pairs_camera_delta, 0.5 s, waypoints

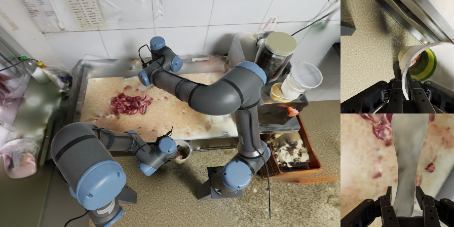R -57 -205 1189, 1 46 89, -43 -80 42, 45. L 20 253 1107, 10 37 92, 72 -67 19, 8. Camera 1058, -1 -46 -89

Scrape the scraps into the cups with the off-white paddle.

R: position x=-7 y=-90 z=+85 rotation rx=-0.3 ry=-1.5 rz=-2.6 grip=-40 | L: position x=+0 y=+0 z=+0 rotation rx=+0.0 ry=+0.0 rz=+0.0 grip=-8
